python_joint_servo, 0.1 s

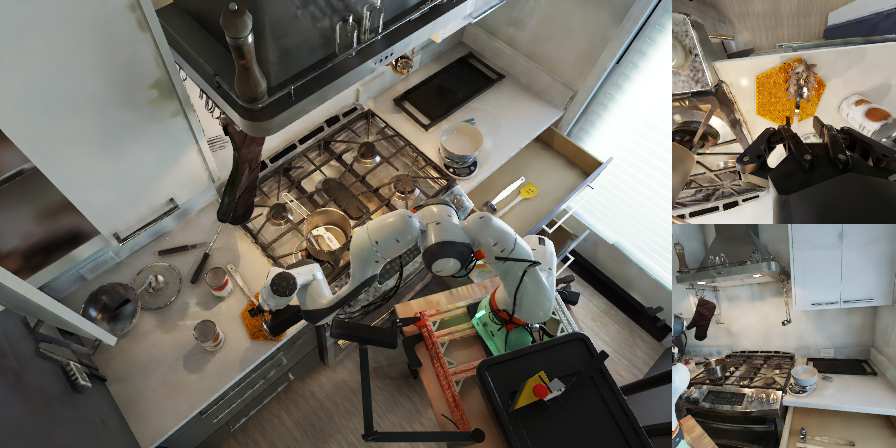R joints 60 47 20 -86 -38 144 79, 203 755 103, 20 24 -95, -36 92 16, 45. Camera -319 645 1517, 48 -12 -87, -25 -97 0
arm.servo_j([1.049, 0.818, 0.346, -1.499, -0.665, 2.513, 1.380])
arm.gripper.move(0.045)

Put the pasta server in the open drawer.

arm.servo_j([1.081, 0.899, 0.310, -1.368, -0.684, 2.465, 1.400])
arm.gripper.move(0.044)
